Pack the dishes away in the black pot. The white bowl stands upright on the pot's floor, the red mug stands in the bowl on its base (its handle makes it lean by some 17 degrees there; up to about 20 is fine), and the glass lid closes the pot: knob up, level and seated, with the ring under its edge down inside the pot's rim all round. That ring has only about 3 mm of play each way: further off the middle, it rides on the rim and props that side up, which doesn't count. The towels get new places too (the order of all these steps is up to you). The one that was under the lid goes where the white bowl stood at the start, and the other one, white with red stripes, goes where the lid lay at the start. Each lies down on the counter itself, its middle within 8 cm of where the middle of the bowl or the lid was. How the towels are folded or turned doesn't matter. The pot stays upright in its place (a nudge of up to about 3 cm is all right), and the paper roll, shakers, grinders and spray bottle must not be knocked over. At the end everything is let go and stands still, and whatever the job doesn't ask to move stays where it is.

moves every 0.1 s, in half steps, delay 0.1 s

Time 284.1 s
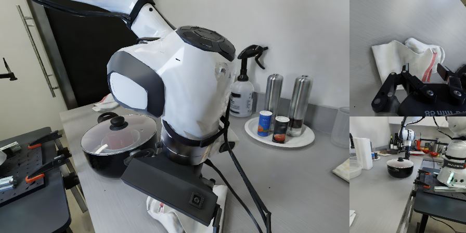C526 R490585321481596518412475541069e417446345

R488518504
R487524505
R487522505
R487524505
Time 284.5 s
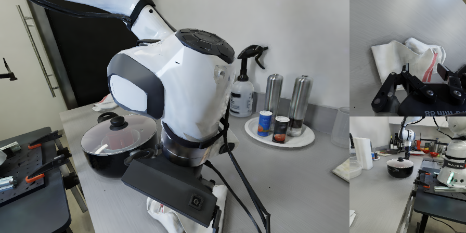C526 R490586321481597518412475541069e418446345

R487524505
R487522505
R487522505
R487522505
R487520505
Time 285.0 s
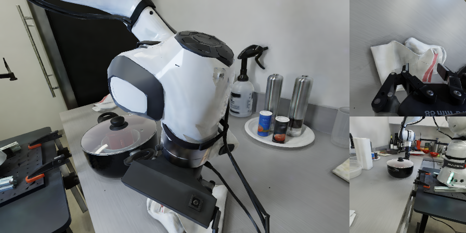C526 R490586321481597518412475542069e418446345

R487520505
R487518505
R487518505
R487518505
R487518505
R487516505
R487516505
R487516505
R487516505
R487516505
R492516502488500490500
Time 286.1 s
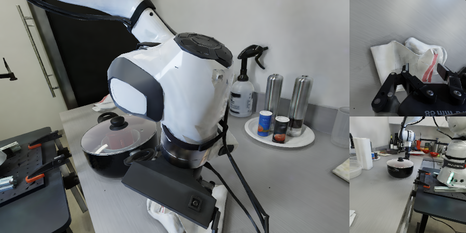C526 R490586321482597518412476542069e418446345

R500514500477500478500
R494512501479500482460
R484504508485500490460
R478498509495502498460
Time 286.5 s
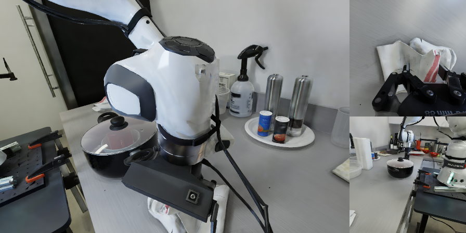C526 R493588320491599510410488542055e417445347

R478500505496502502460
R479504499496504502460
R481506499496502502462
R484506499496502502463
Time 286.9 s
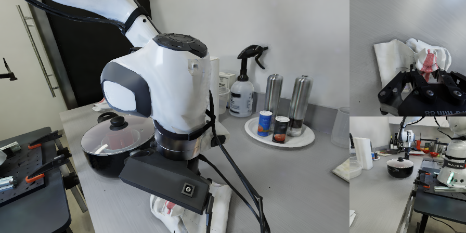C526 R492588321491599510410488542037e416444348

R484504499496502502464
R484504499496502502464
R484504499
R484504499
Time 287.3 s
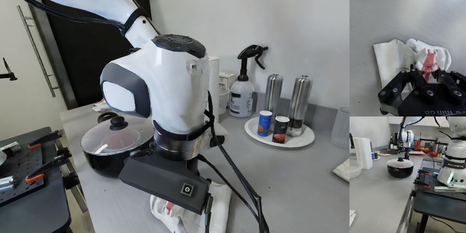C526 R492588321492599509410488542037e416444348

R484502499
R484502499
R484476499
R484450499
R484424499
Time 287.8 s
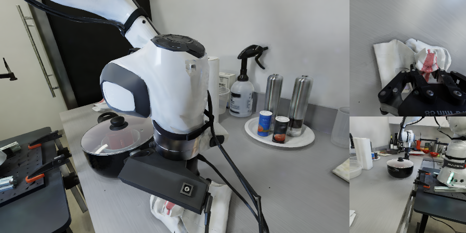C526 R492587321492599509410489542037e415443348

R485400501
R485382501
R481374503
R477400503501502506490
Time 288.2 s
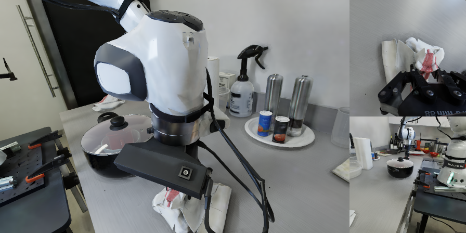C526 R493577320493599508410491543037e412438349

R475428504501502506490
R472456503499502507490
R473472500497500508490
R476476501497500508490
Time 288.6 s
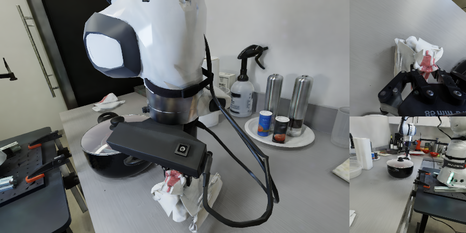C526 R493571321494599510410490543037e409434349

R479474499497500508490
R485474501
R491478500
R494486501
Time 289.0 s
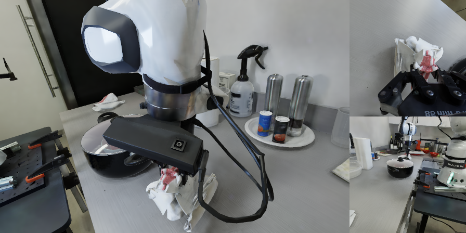C526 R491569321491599508411488543037e408433349

R497496499
hold
R500506500
R502506499
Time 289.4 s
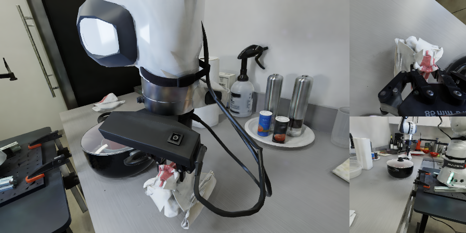C526 R490568321490599509411487544037e406432349

R504504500
R506504499
R506504499
R506504499
R506504499
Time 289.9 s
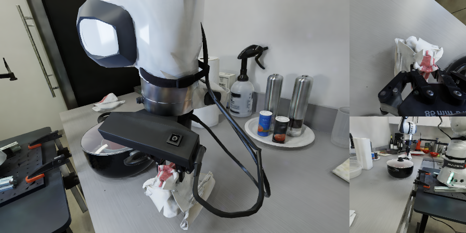C526 R490568321490599509411487544036e406432349

R506504499
R506504499
R506504499
R506504499
